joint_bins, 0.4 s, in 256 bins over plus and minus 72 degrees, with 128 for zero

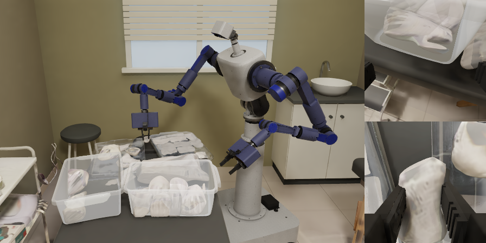R joints -26 97 71 -72 20 105 -49, 565 -75 107, 5 23 -97, 97 -24 -1, 25. L joints 101 90 -75 -138 21 51 -13, 308 435 126, 81 2 -58, 2 -100 -1, 82. Camera 976 1681 863, -32 -88 -34, -94 34 0

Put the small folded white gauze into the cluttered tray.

134 121 133 147 132 119 111 45 128 128 128 128 128 128 128 255
